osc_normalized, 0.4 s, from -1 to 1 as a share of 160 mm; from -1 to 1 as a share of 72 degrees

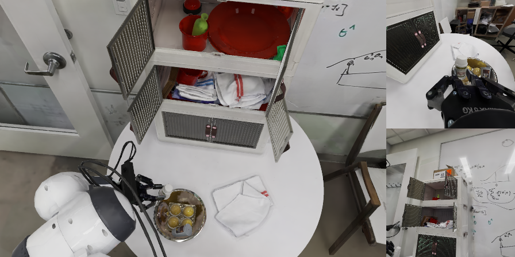R 482 202 163, 39 -75 -54, -90 -42 -7, 34. Camera 120 6 1315, 49 10 -87, 21 -98 0

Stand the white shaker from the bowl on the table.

[-0.068, 0.261, -0.082, -0.060, -0.024, 0.105, 1.00]
